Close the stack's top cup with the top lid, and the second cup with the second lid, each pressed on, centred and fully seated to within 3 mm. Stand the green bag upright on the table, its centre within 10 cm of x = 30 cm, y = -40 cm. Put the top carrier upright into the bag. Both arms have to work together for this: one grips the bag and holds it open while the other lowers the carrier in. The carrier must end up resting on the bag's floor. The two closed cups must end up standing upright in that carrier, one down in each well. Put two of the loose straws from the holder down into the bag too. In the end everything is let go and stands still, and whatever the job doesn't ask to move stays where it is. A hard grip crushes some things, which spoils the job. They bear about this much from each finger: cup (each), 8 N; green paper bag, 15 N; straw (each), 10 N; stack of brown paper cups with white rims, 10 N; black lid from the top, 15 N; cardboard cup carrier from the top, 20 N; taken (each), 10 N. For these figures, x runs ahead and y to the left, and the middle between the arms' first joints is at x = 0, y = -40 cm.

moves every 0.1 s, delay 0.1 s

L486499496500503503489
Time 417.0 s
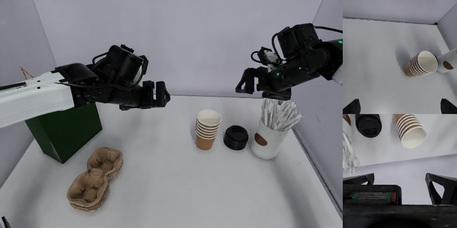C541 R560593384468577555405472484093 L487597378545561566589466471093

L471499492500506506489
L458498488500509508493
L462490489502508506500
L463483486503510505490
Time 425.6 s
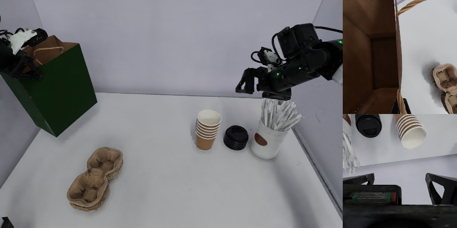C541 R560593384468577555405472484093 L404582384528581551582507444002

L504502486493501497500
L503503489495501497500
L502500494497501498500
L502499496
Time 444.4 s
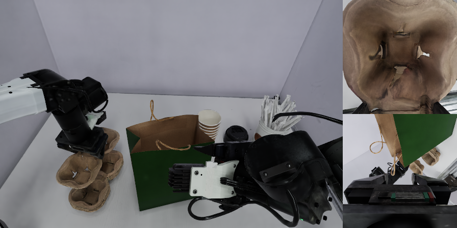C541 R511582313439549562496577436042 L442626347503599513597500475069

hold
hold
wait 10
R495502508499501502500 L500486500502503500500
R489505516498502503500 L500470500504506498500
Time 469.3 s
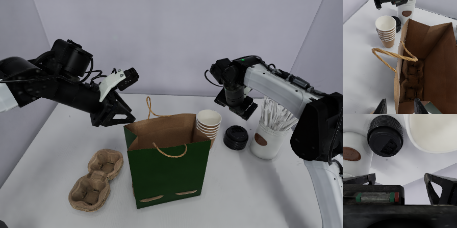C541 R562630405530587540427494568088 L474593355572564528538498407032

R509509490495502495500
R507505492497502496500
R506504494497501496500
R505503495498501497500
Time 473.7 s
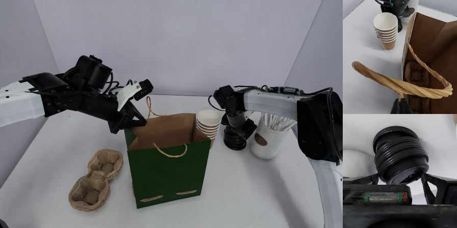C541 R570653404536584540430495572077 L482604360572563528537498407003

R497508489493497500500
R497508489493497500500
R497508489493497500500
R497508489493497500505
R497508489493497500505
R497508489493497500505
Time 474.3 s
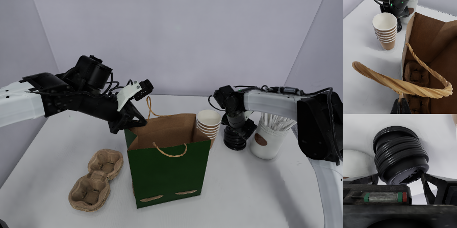C541 R570653404536584540430495572079 L482604360572563527537498407002

R497508490494497500500
R497508490494497500500
R497508490494497501500
R497508490494497501492
R497508490494497500492
R497507490493497500494
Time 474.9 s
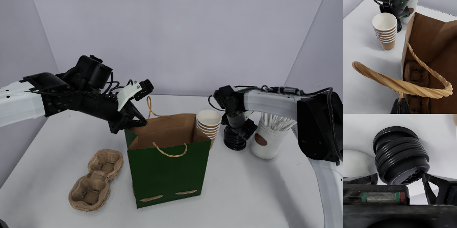C541 R570653404536584540430495572079 L482604360573563527537498407002

R498508489493497500500
R498508489493497500500
R497508489493497500500
R497508489493497500500
R497508489493497500500
R497508489493497500500
R497508489493497500500
R497508489493497500500
R498508489493498500500
R497508489493497500500
R497508489493497500500
R497502490493497500500
R497497491493497500500
R497491493493497500500
R496485496493497500500
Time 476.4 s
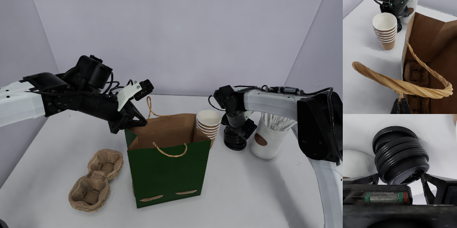C541 R570653404536585540430496571076 L482604360572563527537498407002

R494479507495498501500
R493473521
R490465529502498502500
R489459528504496502500
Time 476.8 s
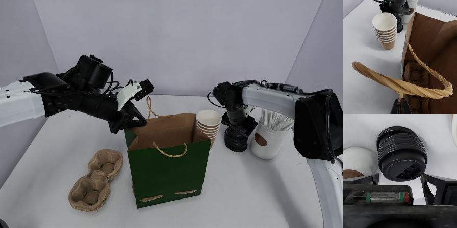C541 R569650404536587533429503570075 L482604360572563527537498407002

R489453512504491502500
R487450498504487501500
R486450491503481502500
R485440491506477503500
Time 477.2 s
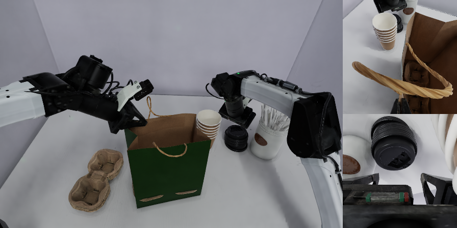C541 R567644406535588532424507564075 L482604360572563527537498407002

R483433495509473505500
R481434499510471506500
R480441502510469506500
R478448505510469506500
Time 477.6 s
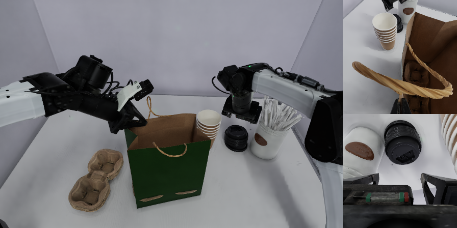C541 R566633400526590536411508546075 L482604360572563527537498407002

R476453505510469506500
R473454506510469506500
R468455507511469507500
R464456507511469507500
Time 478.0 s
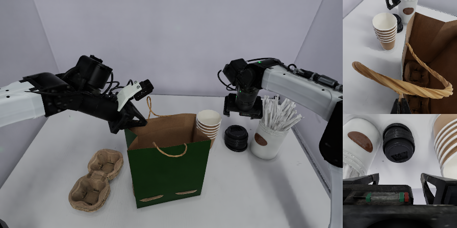C541 R563628397514591539402507520075 L482604360572563527537498407002

R458461506511468507500
R454463505511468507500
R451464505512468508500
R451463505512469509500
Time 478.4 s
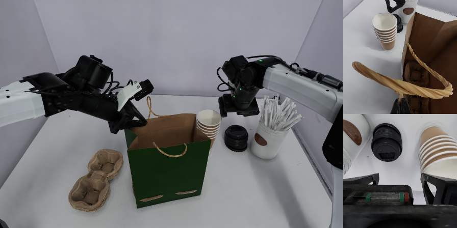C541 R555626395502592538400505492075 L482604360572563527537498407002

R452462506513470509500
R456462507513473509500
R459461509513477509500
R468461512513484510500
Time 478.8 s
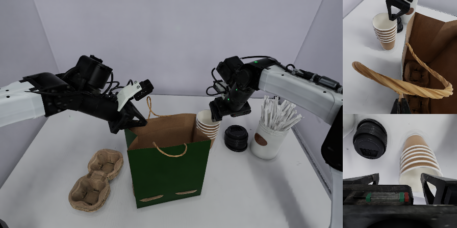C541 R546626392490593535406503466075 L482604360572563527537498407002

R472465515513488510500
R476470515513491509500
R477473516513493509500
R478476516512494509500
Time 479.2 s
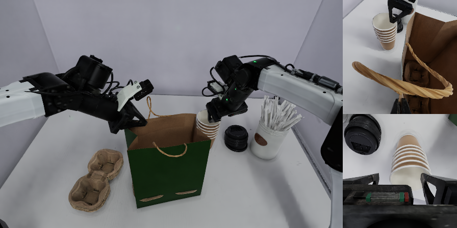C541 R543625392485593534410502457075 L482604360572563527537498407002

R478480514511494509500
R479483512511494508500
R479484512510494508500
R480480512511495508500
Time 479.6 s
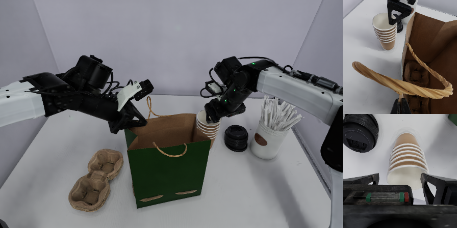C541 R541627392483592534412501453075 L482604360572563527537498407002

R481474514511496508500
R483474514511497508500
R483473513511498508500
R483474513510498508500
